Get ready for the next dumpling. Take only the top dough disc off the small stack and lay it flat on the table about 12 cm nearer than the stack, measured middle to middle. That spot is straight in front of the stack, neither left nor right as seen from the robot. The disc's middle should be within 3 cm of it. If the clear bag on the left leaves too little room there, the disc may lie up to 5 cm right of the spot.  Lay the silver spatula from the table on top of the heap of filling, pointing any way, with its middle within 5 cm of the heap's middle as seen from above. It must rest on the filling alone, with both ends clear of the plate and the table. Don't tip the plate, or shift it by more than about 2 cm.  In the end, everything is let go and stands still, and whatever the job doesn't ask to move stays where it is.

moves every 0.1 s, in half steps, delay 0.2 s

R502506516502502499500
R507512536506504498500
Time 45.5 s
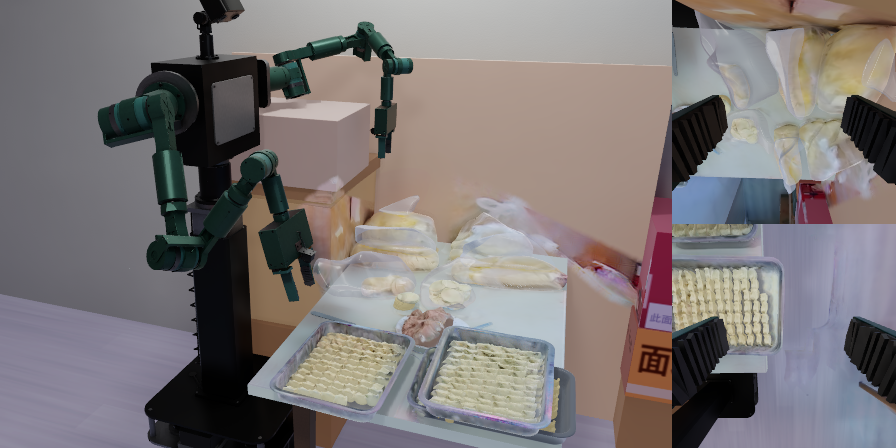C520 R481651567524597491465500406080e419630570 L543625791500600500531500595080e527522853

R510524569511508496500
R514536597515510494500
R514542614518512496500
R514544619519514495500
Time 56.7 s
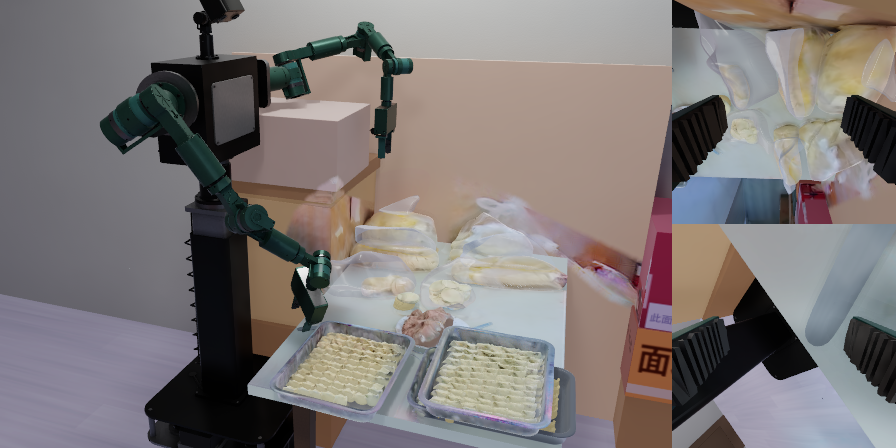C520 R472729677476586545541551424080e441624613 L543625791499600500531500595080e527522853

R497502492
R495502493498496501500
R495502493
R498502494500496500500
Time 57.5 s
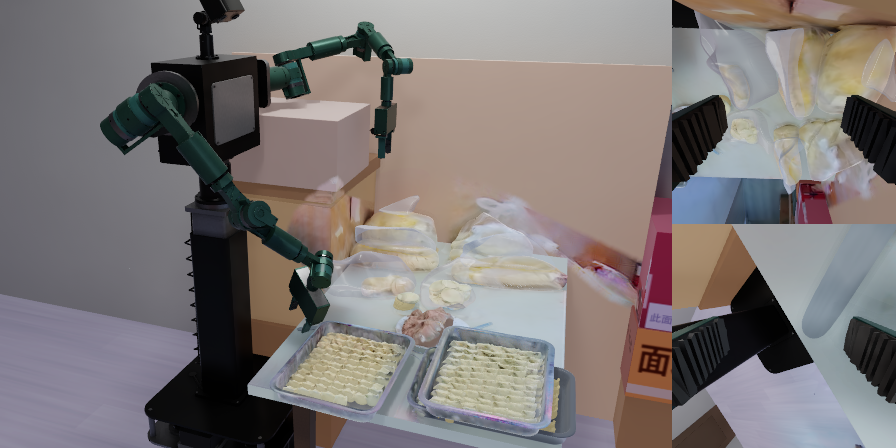C520 R471728676473586543547551428080e443622615 L543625791499600500531500595080e527522853

R497502492498496501500
R497502492
R498502494
R498502494
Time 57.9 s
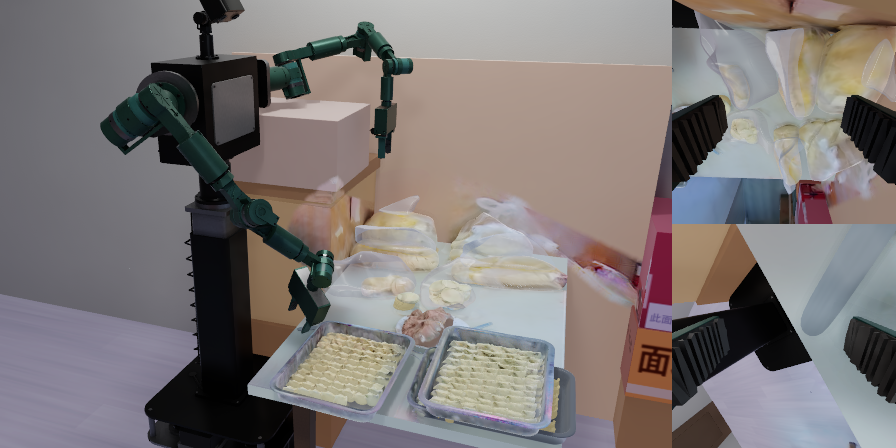C520 R471729675472586542550551430080e443621616 L543625791499600500531500595080e527522853

R499502496
R499504496
R500500500
hold
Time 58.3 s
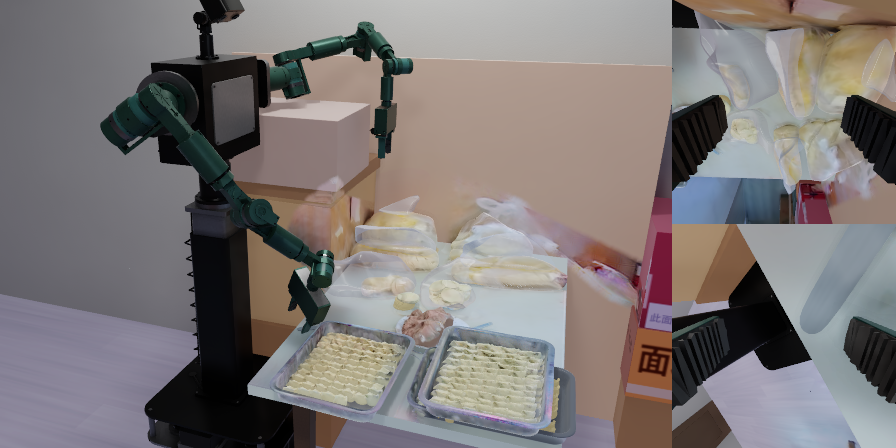C520 R471729675472586542550551430080e444621616 L543625791499600500531500595080e527522853

R499502498
R499502496
hold
hold
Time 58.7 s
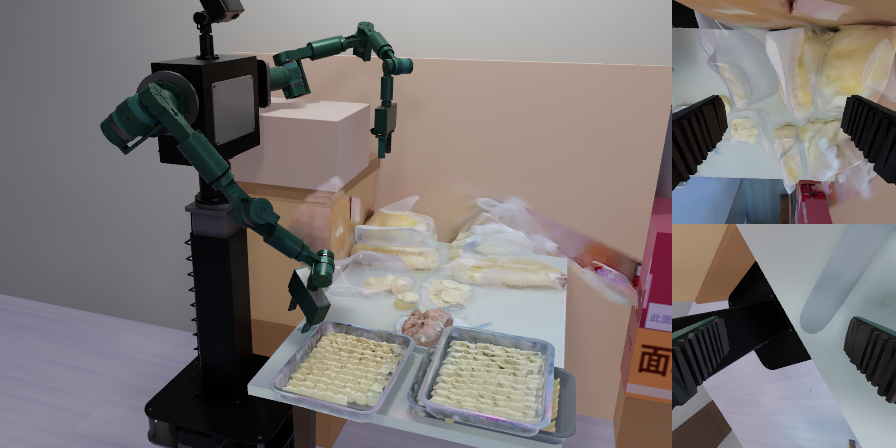C520 R471729675471586542549550429080e444621617 L543625791499600500531500595080e527522853

hold
hold
R499496498
R502490499497502499500
R513490500485514493495
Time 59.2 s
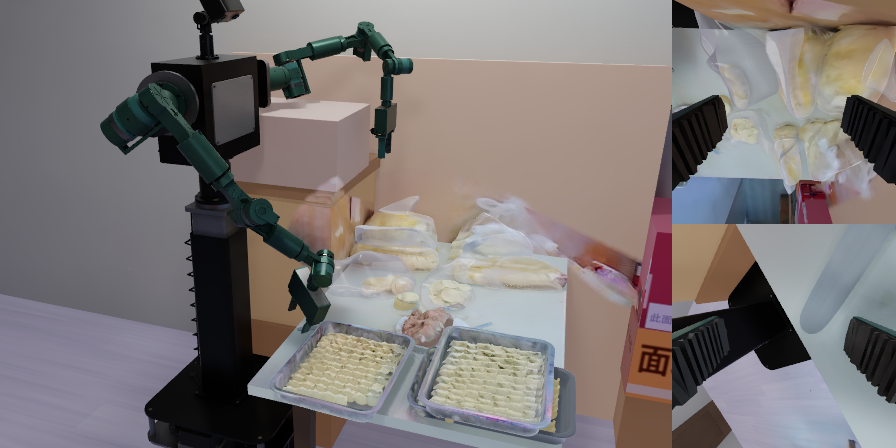C520 R471729675471586541549550429080e443621616 L543625791499600500531500595080e527522853

R522490502472524489495
R529500502460534483490
R540506504451542477490
R537508508456534480490
